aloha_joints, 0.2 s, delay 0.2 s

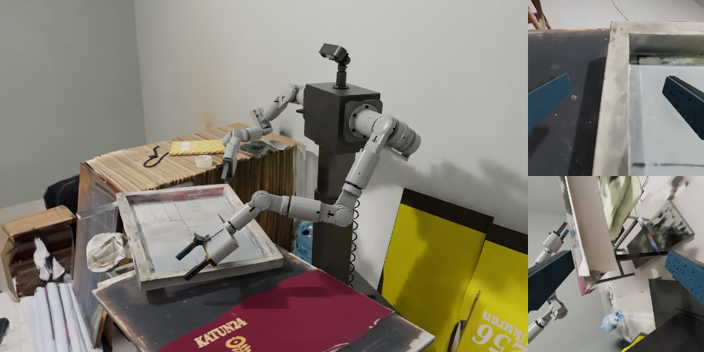R joints -77 39 65 -108 89 45 38, 443 -229 97, 44 74 -51, -14 -50 -85, 94. L joints -122 -82 117 -74 1 51 -37, 744 397 88, 80 -5 -60, 5 -99 14, 94. Camera 944 1677 853, -32 -88 -34, -94 34 0
[-2.129, -1.435, 2.047, -1.298, 0.014, 0.889, -0.637, 1.00, -1.336, 0.680, 1.132, -1.877, 1.557, 0.793, 0.657, 1.00]

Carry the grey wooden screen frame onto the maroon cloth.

[-2.178, -1.461, 2.049, -1.160, 0.015, 0.806, -0.635, 0.73, -1.315, 0.721, 1.106, -1.894, 1.478, 0.796, 0.723, 0.91]
